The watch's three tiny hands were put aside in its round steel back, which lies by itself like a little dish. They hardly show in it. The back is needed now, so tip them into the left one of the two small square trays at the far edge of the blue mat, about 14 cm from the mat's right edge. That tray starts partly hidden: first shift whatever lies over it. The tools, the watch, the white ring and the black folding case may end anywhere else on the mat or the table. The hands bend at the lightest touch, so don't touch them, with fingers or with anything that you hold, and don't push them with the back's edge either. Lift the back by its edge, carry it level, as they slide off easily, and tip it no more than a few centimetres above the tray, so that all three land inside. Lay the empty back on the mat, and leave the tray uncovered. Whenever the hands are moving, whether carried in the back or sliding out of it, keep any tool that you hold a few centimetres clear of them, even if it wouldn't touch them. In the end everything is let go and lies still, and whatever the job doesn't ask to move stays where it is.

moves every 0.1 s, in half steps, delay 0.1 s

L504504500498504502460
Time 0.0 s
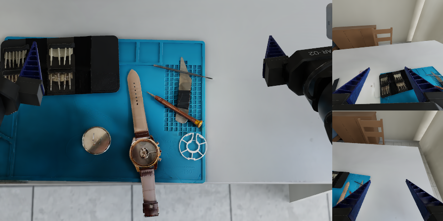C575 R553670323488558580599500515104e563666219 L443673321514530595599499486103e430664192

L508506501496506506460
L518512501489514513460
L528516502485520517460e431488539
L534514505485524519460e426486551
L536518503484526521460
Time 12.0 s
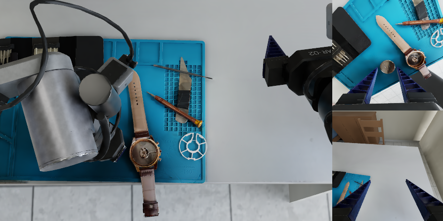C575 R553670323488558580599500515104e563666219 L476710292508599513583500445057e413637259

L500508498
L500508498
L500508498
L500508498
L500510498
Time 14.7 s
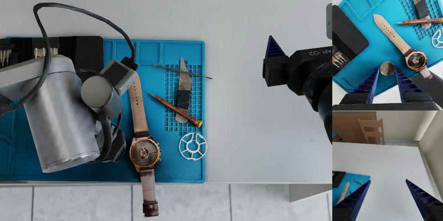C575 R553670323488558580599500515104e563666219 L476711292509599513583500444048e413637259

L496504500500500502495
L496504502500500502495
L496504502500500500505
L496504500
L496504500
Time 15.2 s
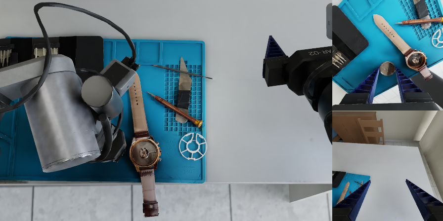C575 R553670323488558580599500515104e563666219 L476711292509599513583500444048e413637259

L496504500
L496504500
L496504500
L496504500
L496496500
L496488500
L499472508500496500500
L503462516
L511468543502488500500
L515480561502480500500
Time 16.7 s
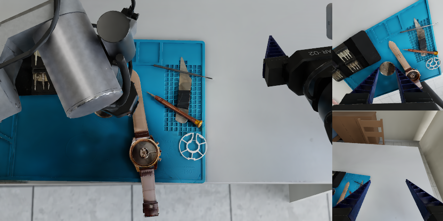C575 R553670323488558580599500515104e563666219 L480705308506599514592500461048e423634266

L515500565500480502500
L512500557500482500500
L512500557500482500500
L514504559500482500500
L512502551500484500500
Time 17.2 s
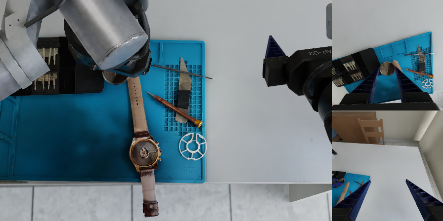C575 R553670323488558580599500515104e563666219 L485705324504599515597500477048e435630272

L505504540500486500500
L505506537502488500500
L506506531502490500500
L504506524500494500500
L502504520500494502500
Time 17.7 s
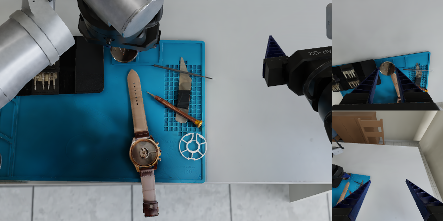C575 R553670323488558580599500515104e563666219 L486706332502599515599500486048e445627274

L503502516
L503502516500496500500
L501504516
L503504514500494500500
L503502512
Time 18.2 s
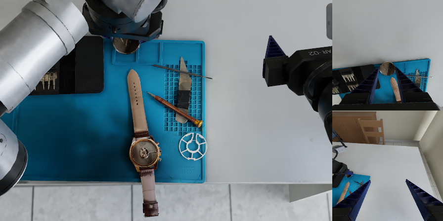C575 R553670323488558580599500515104e563666219 L487708336501599515600500491048e452625274

L502500506
hold
hold
hold
L500500504504500498500
L500500506508500499500
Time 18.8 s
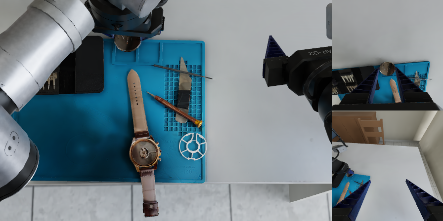C575 R553670323488558580599500515104e563666219 L488708337501599516600500492048e454624274

L497504508512500501500
L501502512518502499500
L501500510520502498500
L502500504518502497500
L504498498518502497500
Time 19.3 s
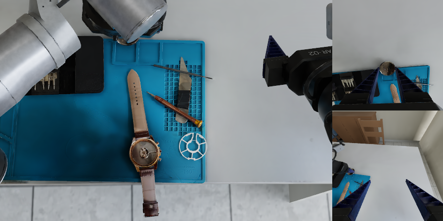C575 R553670323488558580599500515104e563666219 L487707340502595531600500492048e444629273

L502498496518502497500
L502498494518502497500
L502498494518500499500
L502498494518502499500
L502498494518502497500
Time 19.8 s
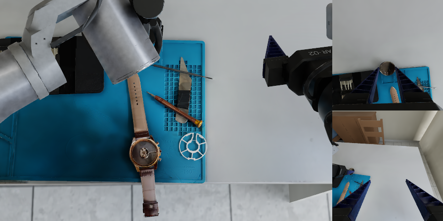C575 R553670323488558580599500515104e563666219 L488706340503588547600501492048e435633270

L500498494516502497500
L503498492516502497500
L501498492516500497500
L501500490514500497500
L502500494508502499500
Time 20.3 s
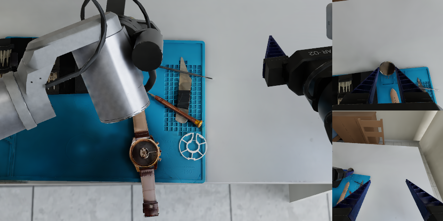C575 R553670323488558580599500515104e563666219 L487705340504580560600501492048e430637267

L502500494
hold
hold
hold
hold
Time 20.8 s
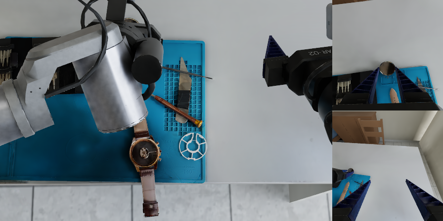C575 R553670323488558580599500515104e563666219 L488705339505580560600500491048e429637266

hold
hold
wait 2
L500492502
L498484504498500500500
L492486473486500501500
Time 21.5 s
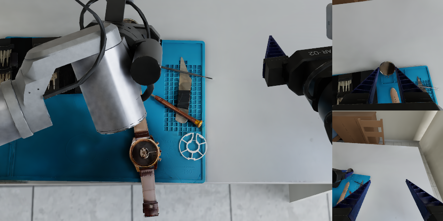C575 R553670323488558580599500515104e563666219 L487705339505580559600500492048e428637266

L486492445476500502500
L493496457484500501500
L491496459484500501500
L487500439476500500500
L484500441478500500500
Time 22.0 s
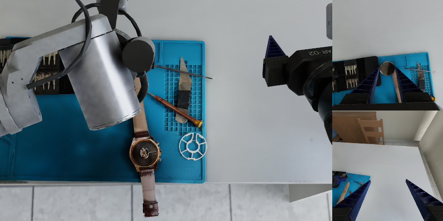C575 R553670323488558580599500515104e563666219 L484704326503590544600501492048e426635266

L487502439478500502500
L485502435476500502500
L486502441478502500500e489506491
L490500467488500499500e492506493
L494506473490500499500
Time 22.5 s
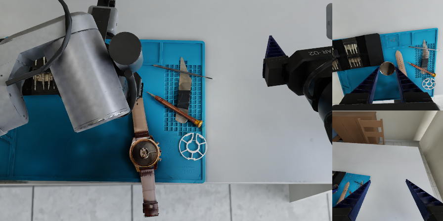C575 R553670323488558580599500515104e563666219 L479705310502597525600500492048e422635265

L494510471488500501500
L494510471488500501500
L494508477492500501500
L497506486494500500500
L501508492
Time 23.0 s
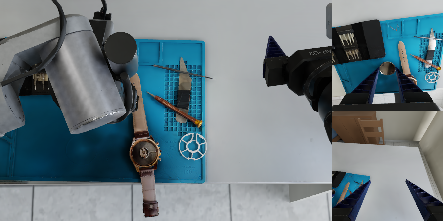C575 R553670323488558580599500515104e563666219 L478707305501599517600501492048e421636264

L500512498e498492504
L498516498e498492506
L498514502
L500514500
L500510500
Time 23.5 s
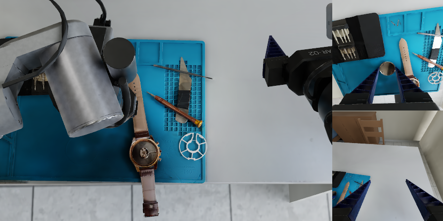C575 R553670323488558580599500515104e563666219 L478711304501599516600500492048e421635264

L502504498
hold
hold
hold
L502500500498500500514
L502500500498500500514
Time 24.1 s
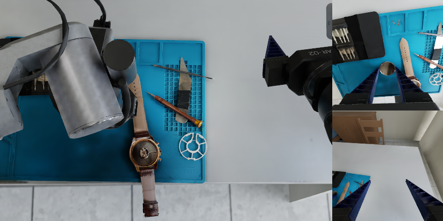C575 R553670323488558580599500515104e563666219 L477711303501599516600501492052e421636264

L504498500500500500509
hold
L500486500
L500476502
L488454499
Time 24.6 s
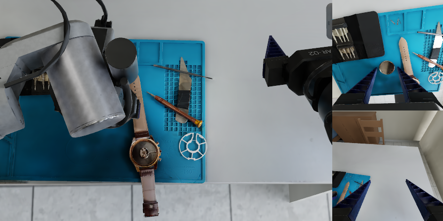C575 R553670323488558580599500515104e563666219 L478709303501599515600500491061e419634264

L474436496
L447434490502500500514
L425442482502500500514e421448482
L423456478500500500507e423448478
L441464484
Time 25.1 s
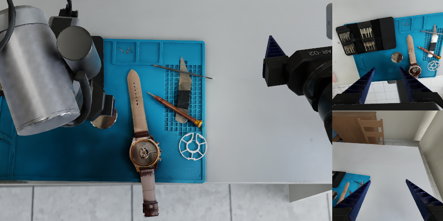C575 R553670323488558580599500515104e563666219 L466696300501599516600500492074e409627263

L457472487
L465478487
L481488493
L482492495
L479490492e481472493
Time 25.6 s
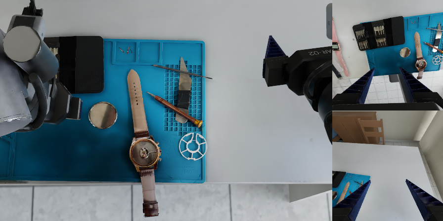C575 R553670323488558580599500515104e563666219 L456689297501599516600500491074e399620259

L478490494e480470495
L484490497
L486492497
L486492497
L486492497
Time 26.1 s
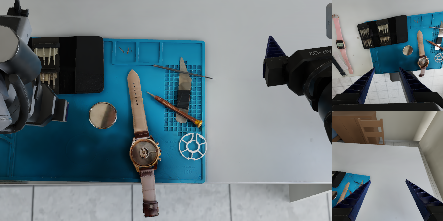C575 R553670323488558580599500515104e563666219 L452687297501599516600500491074e396616257

L486494495
L490496495
L496498498
hold
hold
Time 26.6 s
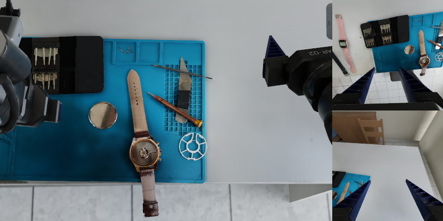C575 R553670323488558580599500515104e563666219 L451686296501599516600500491074e394614256

hold
hold
hold
hold
hold
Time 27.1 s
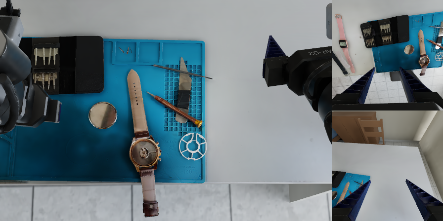C575 R553670323488558580599500515104e563666219 L451686296501599516600500491074e394614256

hold
hold
hold
hold
hold
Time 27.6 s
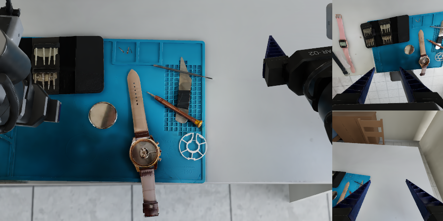C575 R553670323488558580599500515104e563666219 L451686296501599516600500491074e394614256

done
